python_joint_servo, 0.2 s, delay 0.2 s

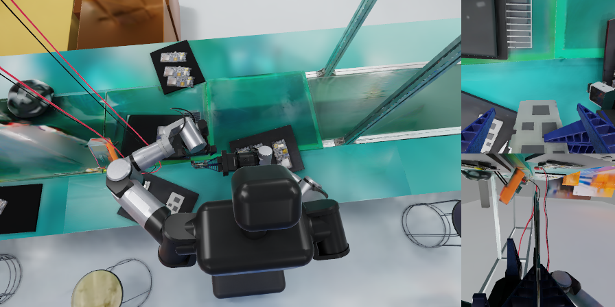R joints -33 -14 41 -59 -136 58 -33, 306 160 170, 0 100 0, -100 0 -8, 5. L joints -68 61 -58 -110 77 89 24, 356 179 177, 7 1 -100, 2 -100 -1, 102. Camera 0 55 1288, 30 -2 -95, -9 -100 -1
right.servo_j([-0.577, -0.240, 0.723, -1.034, -2.366, 1.008, -0.579])
right.gripper.move(0.005)
left.servo_j([-1.183, 1.060, -1.017, -1.917, 1.350, 1.547, 0.424])
left.gripper.move(0.102)

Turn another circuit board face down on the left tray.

right.servo_j([-0.590, -0.205, 0.622, -1.021, -2.214, 1.082, -1.326])
right.gripper.move(0.000)
left.servo_j([-1.186, 1.061, -1.019, -1.917, 1.354, 1.545, 0.424])
left.gripper.move(0.103)
